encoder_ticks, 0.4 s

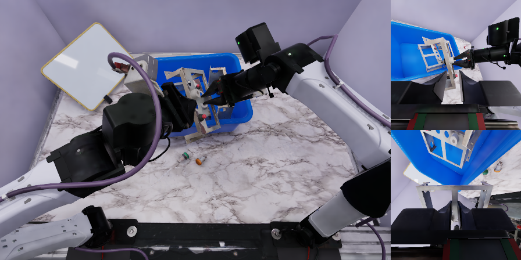R joints 31 101 98 -57 -18 99, 329 -5 232, 24 52 -82, -83 -32 -45, 15. L joints -56 61 60 -15 -32 -41, 258 57 311, 90 -37 -24, -20 -84 51, 34. Camera -24 32 715, 47 0 -89, 1 -100 1
2400,3194,3168,1403,1841,3179,15,1409,2741,2735,1872,1682,1582,34

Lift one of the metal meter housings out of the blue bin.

2355,3085,2944,1690,1684,3195,0,1488,2710,2705,1892,1989,2160,34
